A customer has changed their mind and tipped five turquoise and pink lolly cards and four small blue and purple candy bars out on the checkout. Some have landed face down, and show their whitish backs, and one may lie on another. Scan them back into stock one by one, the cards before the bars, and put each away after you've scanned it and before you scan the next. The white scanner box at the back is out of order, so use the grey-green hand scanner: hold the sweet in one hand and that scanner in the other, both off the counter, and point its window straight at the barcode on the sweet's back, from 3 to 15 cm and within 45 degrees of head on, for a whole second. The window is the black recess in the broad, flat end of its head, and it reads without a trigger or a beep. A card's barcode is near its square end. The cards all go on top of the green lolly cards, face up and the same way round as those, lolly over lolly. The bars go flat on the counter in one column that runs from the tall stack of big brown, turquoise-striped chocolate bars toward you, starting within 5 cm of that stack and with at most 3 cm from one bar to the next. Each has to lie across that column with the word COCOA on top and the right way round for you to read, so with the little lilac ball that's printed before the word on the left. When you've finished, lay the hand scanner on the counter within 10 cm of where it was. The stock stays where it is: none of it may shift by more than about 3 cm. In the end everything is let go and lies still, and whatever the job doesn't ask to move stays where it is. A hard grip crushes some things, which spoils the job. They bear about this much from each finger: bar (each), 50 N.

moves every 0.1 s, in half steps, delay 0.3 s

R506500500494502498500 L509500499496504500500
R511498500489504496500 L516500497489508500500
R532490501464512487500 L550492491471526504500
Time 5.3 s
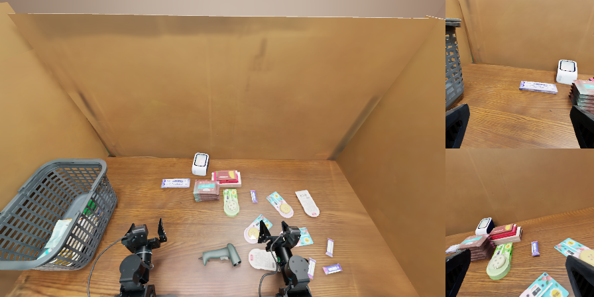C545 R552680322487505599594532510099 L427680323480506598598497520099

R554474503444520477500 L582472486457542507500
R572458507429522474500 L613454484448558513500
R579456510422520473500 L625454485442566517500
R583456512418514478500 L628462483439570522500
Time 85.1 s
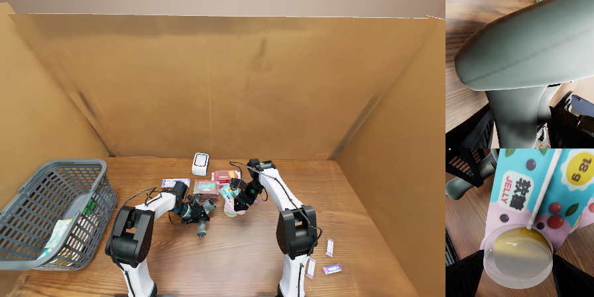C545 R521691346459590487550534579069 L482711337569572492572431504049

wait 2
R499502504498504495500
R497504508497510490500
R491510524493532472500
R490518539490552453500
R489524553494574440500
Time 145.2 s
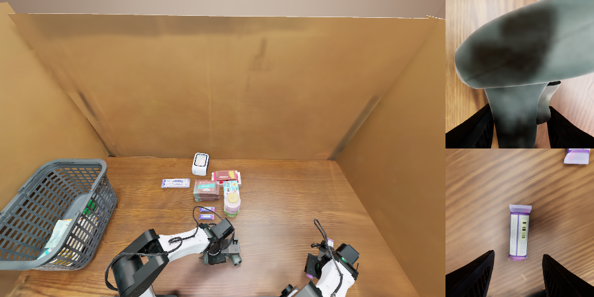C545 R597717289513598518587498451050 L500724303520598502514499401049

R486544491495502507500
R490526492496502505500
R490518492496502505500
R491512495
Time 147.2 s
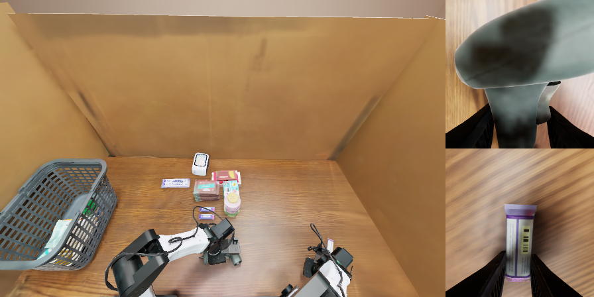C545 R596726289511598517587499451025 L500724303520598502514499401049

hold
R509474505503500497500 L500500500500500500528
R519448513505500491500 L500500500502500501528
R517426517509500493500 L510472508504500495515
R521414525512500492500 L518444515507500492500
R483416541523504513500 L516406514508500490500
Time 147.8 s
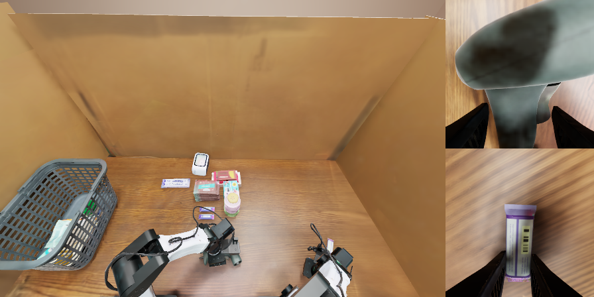C545 R594725288509598516587500451025 L500724303520598502514499401076

R452418555533510531500 L520378516509500488500
R416414576539516557500 L528388523510500472500
R394406591541520573500 L538410529513502458500
R378400600534524587500 L548438533513510437494
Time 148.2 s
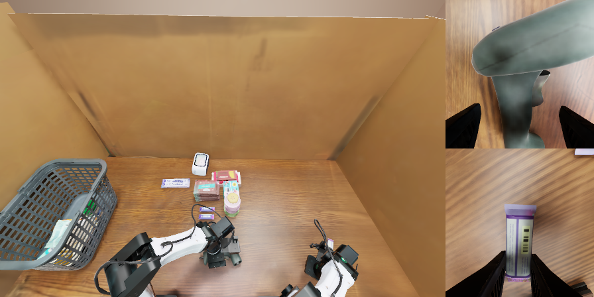C545 R591715290501598521585510448025 L500714303520598503514500401076

R371398601525526599500 L548460533512516421494
R369392601510528604500 L542474524516528416489
R370386599500526609500 L545476512518538417492
R373382596488526608500 L548468507526546418500
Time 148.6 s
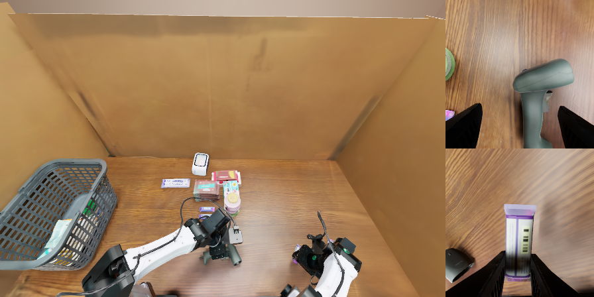C545 R572703300463587533566550444025 L509701312552583517515511402071

R374380592479524609500 L551468506533552423500
R398394575477518592500 L549484505538556433500
R423408559477514575500 L547494507543558441500
R458434540486510548500 L544496508548556452500
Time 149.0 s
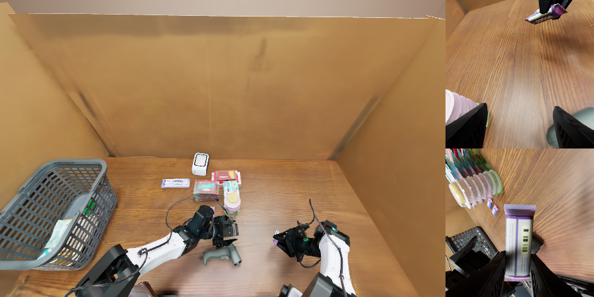C545 R551690313426559533528571435025 L519691321590538522510531406063

R480452527494506528500 L544492514552552457500
R491466518501504515500 L538488514543540471500
R494472515505500508500 L528500510527528484500
R495476513507498505500 L526506503512518496500
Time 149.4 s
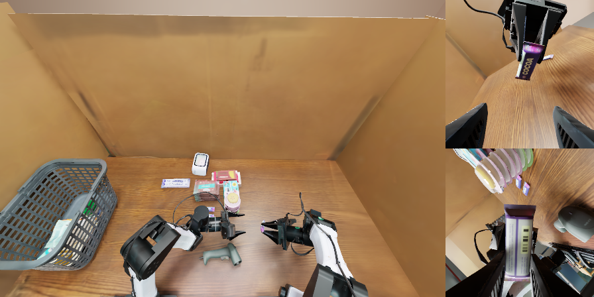C545 R542682319414540533502567426025 L528686325600498503504560420063

R496480511508498503500 L531508503504510500500
R497484509 L524512505
R498490506 L518516503
R499494504 L511520506
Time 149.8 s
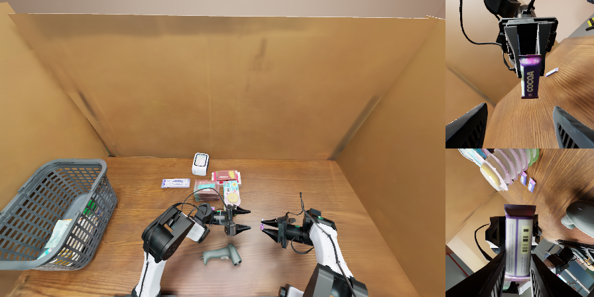C545 R542680320413537534500567426025 L532683326599491492501569428063

L507520509
L507518509
L507518509
L504514506
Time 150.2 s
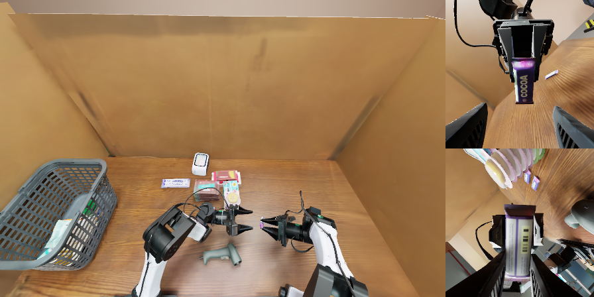C545 R541679321413535534499568427025 L533683325599491491500570428063

L503508503
L502504501
hold
hold
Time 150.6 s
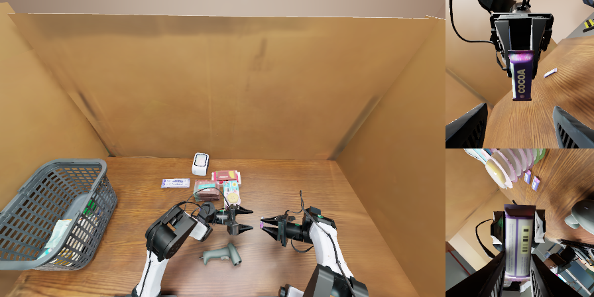C545 R541679321413535534499568427025 L534685326599492491499569428063

hold
L503500499
L506502500
L520500499
L532500495
L539496493
L541494498
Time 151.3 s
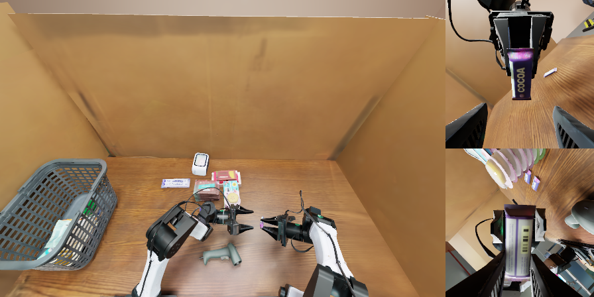C545 R541679321413535534499568427025 L535686326599492490498569428063

L535494504
L530494507501494498500
L519496507500494500500
L512496507
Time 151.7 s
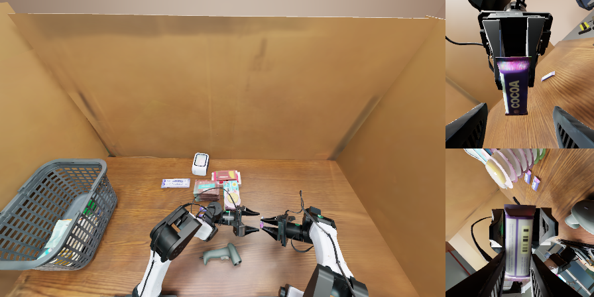C545 R541679321413535534499568427025 L542685324599493487496569428063

L506496507
L504494508
L502494507501496498495
L502494505501496498495
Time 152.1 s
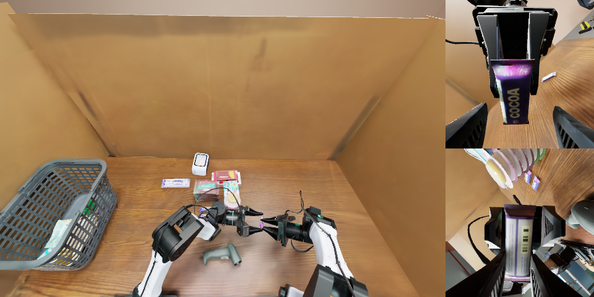C545 R541679321413535534500568427025 L544685324599493488496569427063

L502496505501496498490
L501496503501498498490
L500498500501500498490
L500498500501500498490
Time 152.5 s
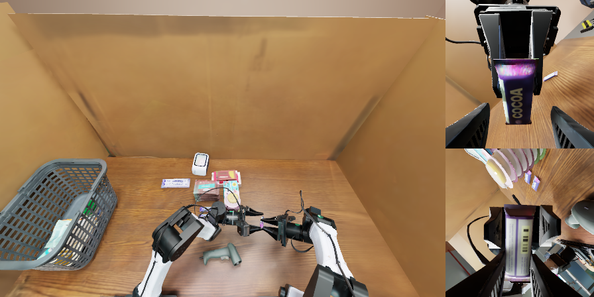C545 R541679321413535534500569427025 L545685325599493489497569427055

L500498500501500498490
L500500500500500500490
L500502500500500500490
L500502500500500500490
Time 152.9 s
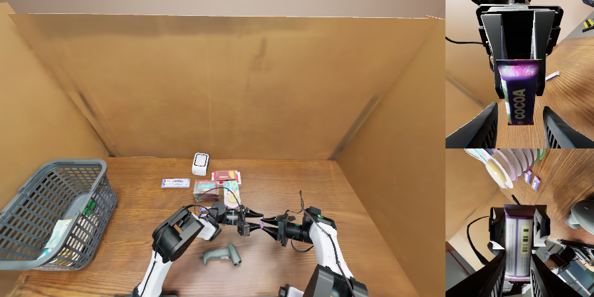C545 R541679321413535534500569427025 L545685325599492490498569428039

L500502500500500500490
L500500500500500500490
L501500498500500500490
L501500498500500500495
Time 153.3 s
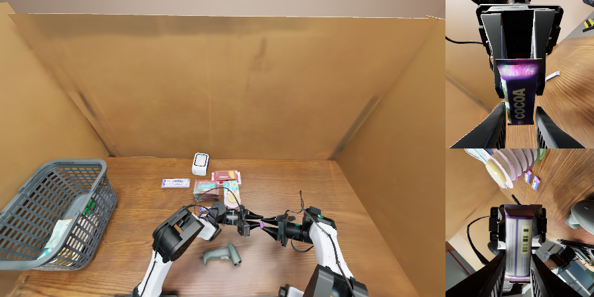C545 R541679321413536534500569427025 L545685325599492490498569428026

L501500498500500500495
L501500498500500500495
L501500498500500500505
hold
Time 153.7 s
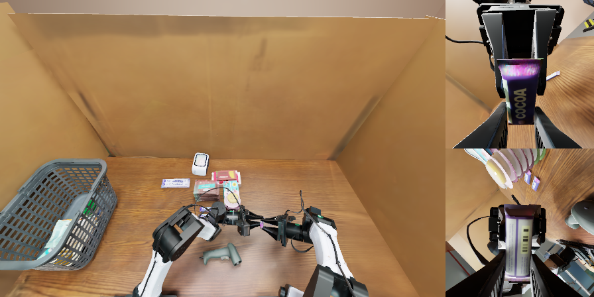C545 R541679321413536534500569427025 L545685325599492490498569428025

hold
R500500500500500500519 L487482495499498502500
R500500500500500500519 L475466493501494503500
R517494500500500500511 L429468484486478516500
R532488499 L388464480475464527500
R545486500507496494500 L352482479460450534500
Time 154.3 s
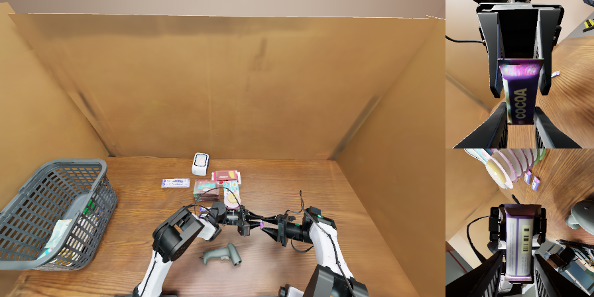C545 R541679321413536534500569427042 L544686325599494491497567426025

R549490499518492487500 L333504489452442538500
R519506494528472472532 L326532491439440539500
R490522492536454460532 L327544489429440536500
R464534482539436453514 L328550485421444528500
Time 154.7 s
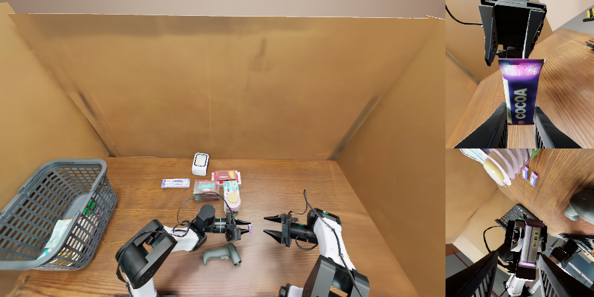C545 R545676319412535531498564423043 L523687318598519509500546411025

R450544475539424446500 L330556480415446522500
R448546472542418445500 L333548472415448511500
R451546471544416446500 L339536464419452500500
R455544473548412450500 L359516467433460486500
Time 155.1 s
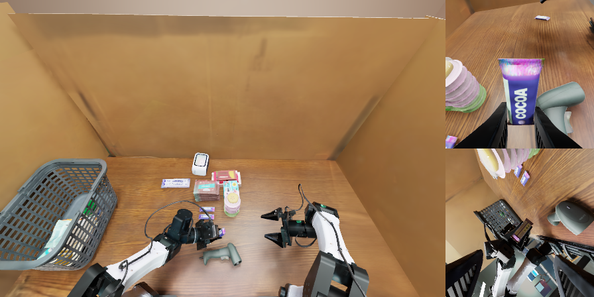C545 R539679317414549513533574441074 L493698315582552524526503404025

R456542475550410452500 L377500480450468479500
R458542480551406455500 L424486497478484479500
R459542485552406457500 L459484506502496484500
R461544490551404459500 L486480510513504488500
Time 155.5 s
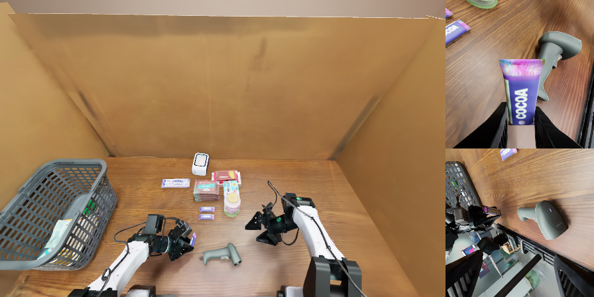C545 R528686311428569488570570484074 L465707307573566514556453431025

R463548491549402460500 L497480508512502490500
R462550492548400462500 L502480507510502491500
R463548497549398465500 L502480505508500490500
R462546499549398467500 L502482507507498492500
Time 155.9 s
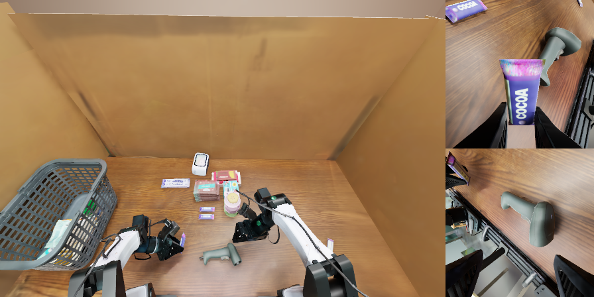C545 R517691307452585478575552541074 L459707307575564514555450433025

R461544502548396469500 L502482505505496491500
R460542504548396469500 L502484505505498493500
R459542506548394469500 L501488503504498495500
R469536510542410473500 L500492504
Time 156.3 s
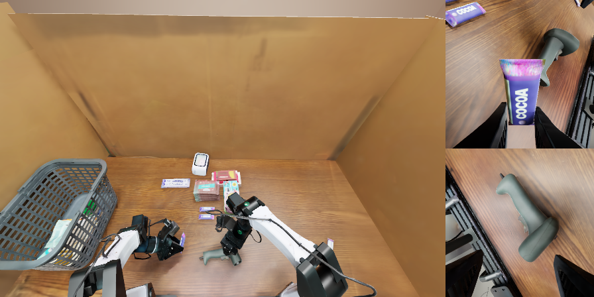C545 R508697303478596481544528585074 L459707308576563515554450432025

R478530513534424476500 L499494502
R493530519523452483500
R499536521517472489500
R505534517510486491500
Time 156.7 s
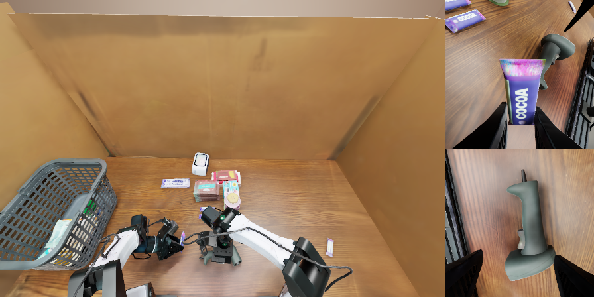C545 R500703300495600494499506600074 L460705308578561516553450432025

R515536506502492488500
R518534498499494487500
R518528498498496489500
R516524497499496491500
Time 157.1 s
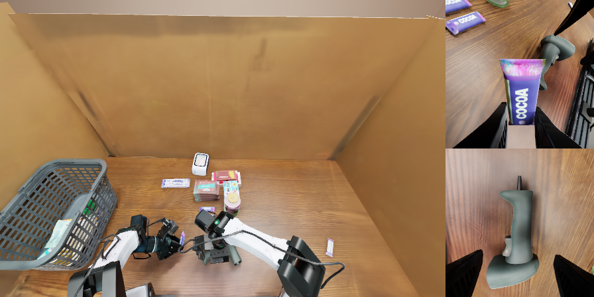C545 R498705303496600501489498599074 L460705308578561516553450432025

R516524497499498491500
R516522497499498491500
R516520497499498491500
R513516499499498491500
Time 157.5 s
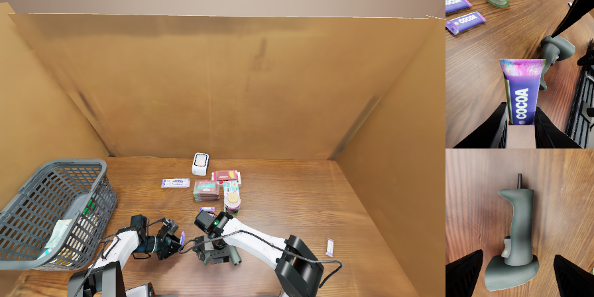C545 R498706303496600501488498599074 L460705308578561516553450432025

R509512499500498494500
R504506500
hold
hold
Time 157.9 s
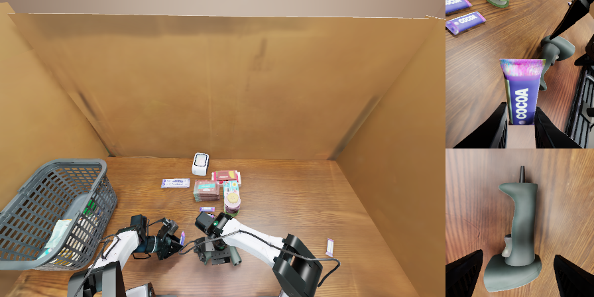C545 R499708303500600501487499599074 L460705308578561516553450432025

hold
R498506499
R498514499
R500538500
R502560501498498499500
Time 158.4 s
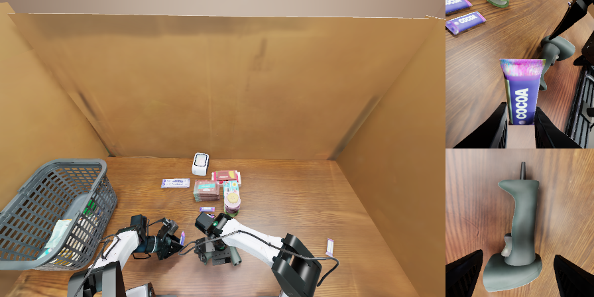C545 R500709303501600501487499599074 L460705308578561516553450432025

R505566498
R506562496
R503544497
R503530499
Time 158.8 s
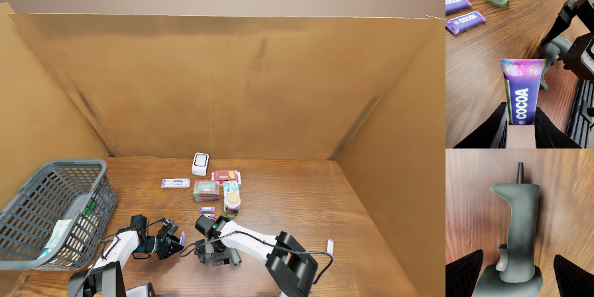C545 R499718303500600502486498599074 L460705308578561516553450432025

R503514499
R500506500
R500502500499500502494
R500500500499500502494
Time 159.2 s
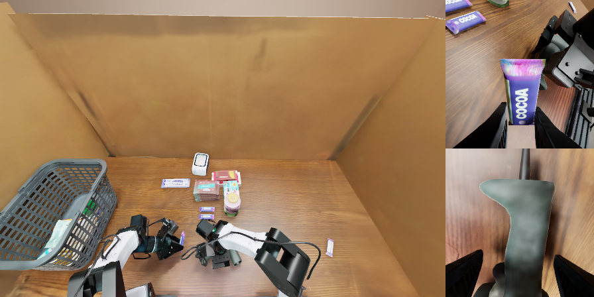C545 R500724303501600501485499599074 L460705308578561516553450432025

R500500500500500500489
R500498500500502500489
R500498500500502500489
R500498500499502502489
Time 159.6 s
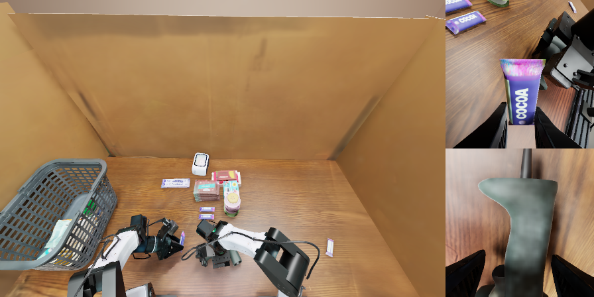C545 R500724303501600501485499599065 L460705308578561516553450432025

R500498500500500500489
R500498500500500500489
R499498502500502500489
R500498500499500502494
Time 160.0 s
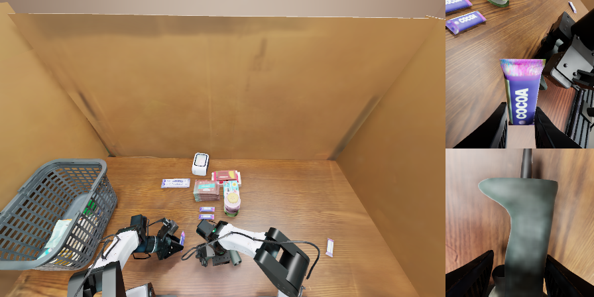C545 R500724303501600501485499599049 L460705308578561516553450432025

R500498500499500502494
R499498502500500500494
R499498502500500500504
hold
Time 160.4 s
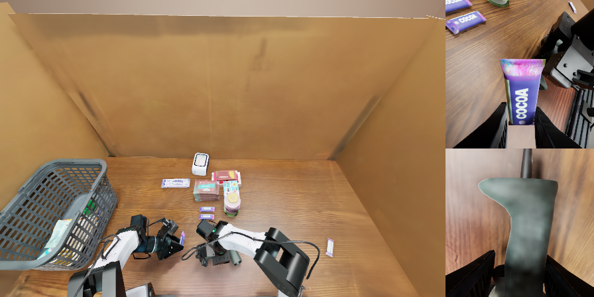C545 R500724303501600501485499599049 L460705308578561516553450432025

hold
R491472507503500503500
R482448513505500508500
R478428520507504511500
R469412527510508514500
R459426549507532515500
R453448568505558517500
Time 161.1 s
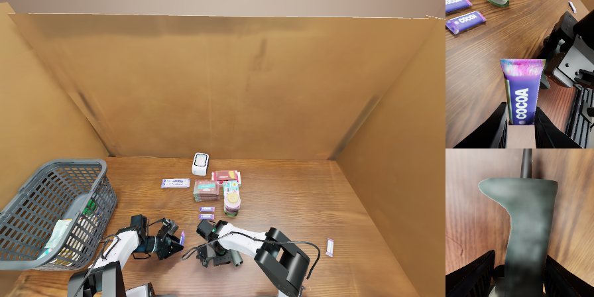C545 R501721302503600499485501599049 L460705308578561516553450432025

R450470588497588514500
R454490594488606510500
R451498597484618509500
R449496598484624509500
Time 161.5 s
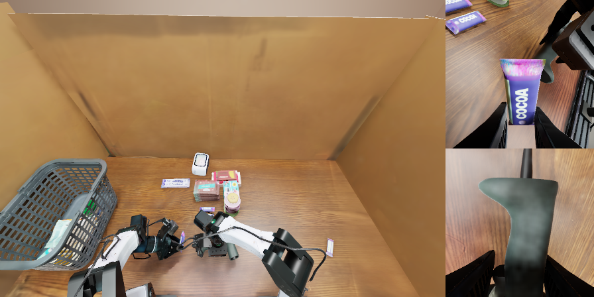C545 R495712311497600502506498600049 L460705308578561516553450432025

R444492599484626509500
R442490598484628509500
R449488586486612510500
R456486571488596510500
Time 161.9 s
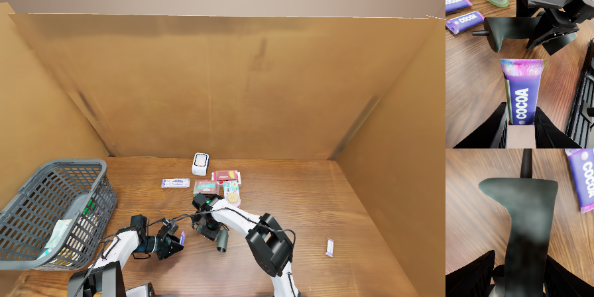C545 R488714327497600496560505580049 L460705308578561516553450432025

R471486545493566508500
R479488528495542507500
R486490514496522505500
R489492513498514506500
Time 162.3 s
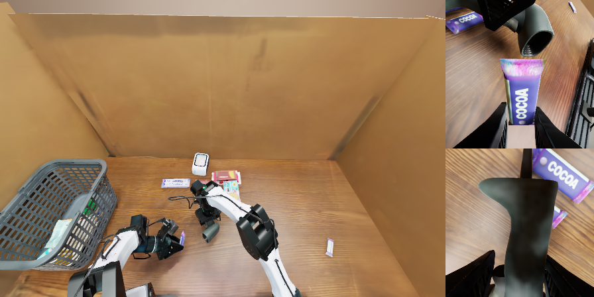C545 R482714338492599493590510543049 L460705308578561516553450432025

R491492512500510506500
R491490512500508506500
R494492511500504504500
R495494507
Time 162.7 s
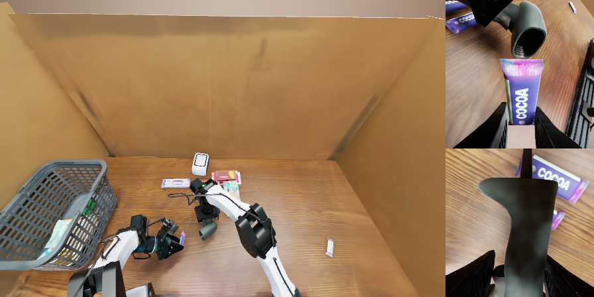C545 R482713338491599492593511536049 L460705308578561516553450432025

hold
hold
hold
hold
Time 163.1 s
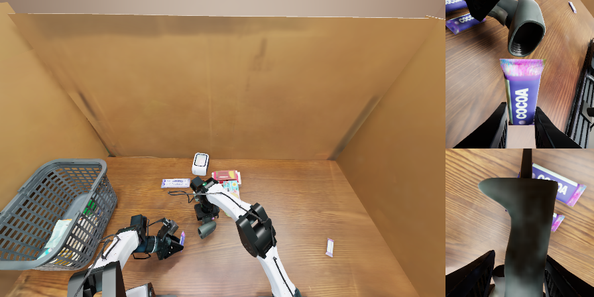C545 R481712340489599493593513534049 L460705308578561516553450432025

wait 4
R508488496504498501500 L502488501
R516476491507496505500 L500476500
R554476463510486502500 L503468503500504504500
R590472435515478501500 L505470508499506508500
R621474415518468498500 L518496526498522529500
R635484407520462497500 L530522539493538547500
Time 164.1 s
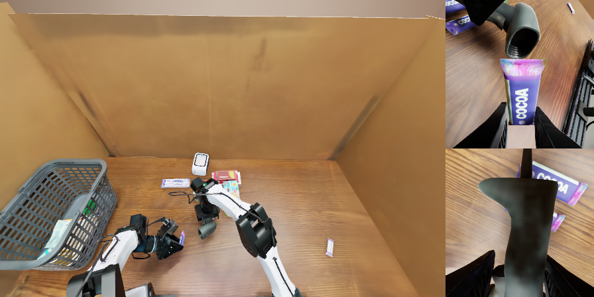C545 R483714338489599492593513534049 L459702308578561516553450432025

R646500400519458490500 L538550553489548569500
R651512398516456487500 L534570564492552585500
R651518398514454486500 L532576569504554593500
R650524400513454483500 L524578573515554597500
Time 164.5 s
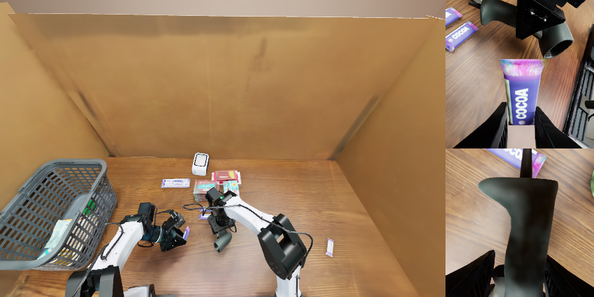C545 R504712322490599497587511548049 L465700314567574501545460420025

R627528415508458484500 L520576573526554597500
R606530428504462484500 L516574576534554598500
R567532457502472488500 L508564569538548587500
R541532475503480491500 L502556565538542576500
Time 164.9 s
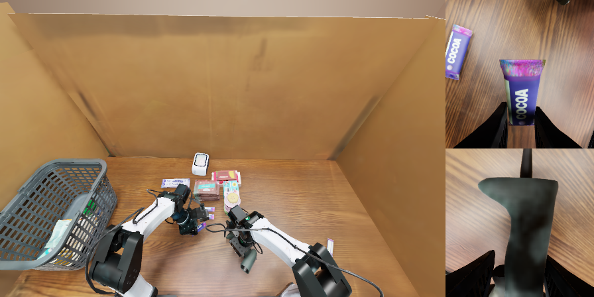C545 R527715305496600499577504563049 L475710326527596491527484405025

R524536488503488492500 L489544547529528553500
R519542490502492494500 L487538536521516536500
R519538488500494494500 L485542518511508523500
R521532484498496493500 L488550508505504517500
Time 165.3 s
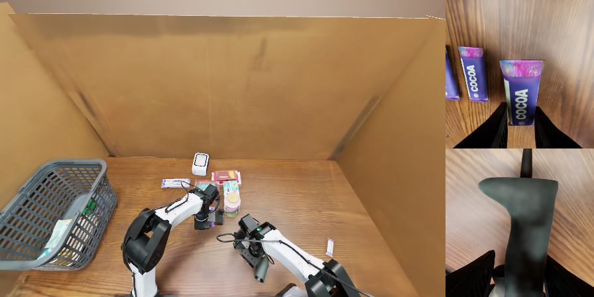C545 R533719300498600500571501571049 L480718335492600506505506400025

R518520485498496493500 L491552497500504513500
R518516487498496493500 L489548490498504512500
R518514487498496493500 L487540482496504511500
R518512487500498494500 L489534483496502511500
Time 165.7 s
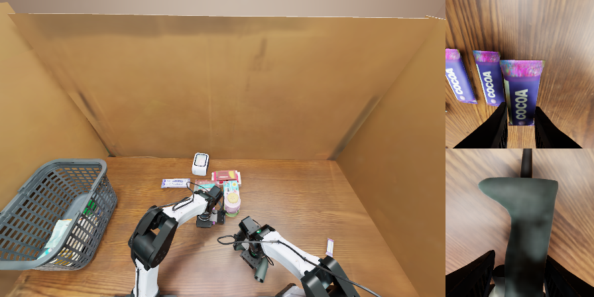C545 R534722301498600501570501571049 L479721339487598513502513401025

R517512489500498494500 L489532483496502511500
R517512489500498494500 L489530483496502511500
R514508492 L491530484494502511500
R508504496 L491532484495502509500
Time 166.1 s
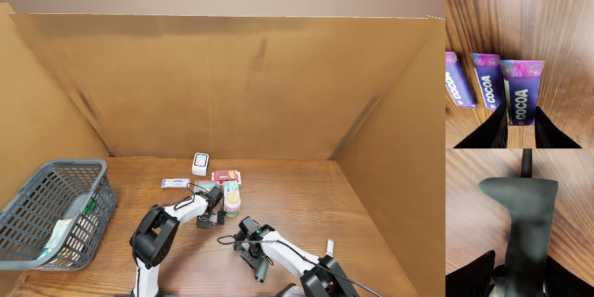C545 R534723300499600500570501572049 L479722339487598513502513401025

L490526486495502507500
L495514492
L498504499
hold
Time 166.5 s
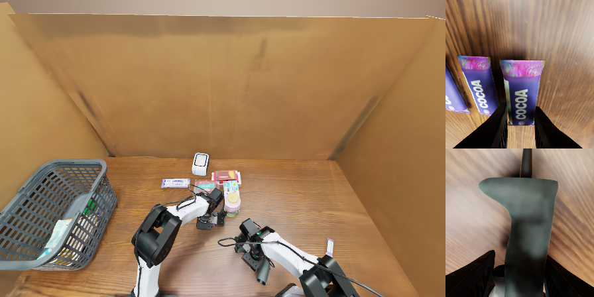C545 R536724299501600499569500572049 L478726337484598511500511401025

hold
hold
hold
R498500499500500500528 L500500500500500500515
